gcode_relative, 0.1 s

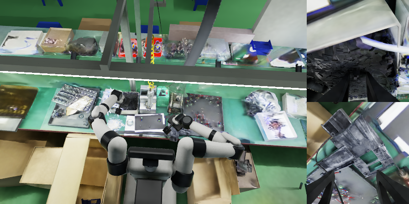R 348 -148 127, 8 -5 -100, 68 73 2, 59. L 540 240 73, 32 -9 -94, 30 95 1, 22. Camera -199 -13 1343, 52 3 -86, 7 -100 1

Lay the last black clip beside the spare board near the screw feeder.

T1 G91 G1 X2.2 Y-27.2 Z0.2 A1.1 B0.6 C-2.9 S60.2
T2 G91 G1 X-0.4 Y0.1 Z0.0 A0.0 B0.0 C0.0 S14.4
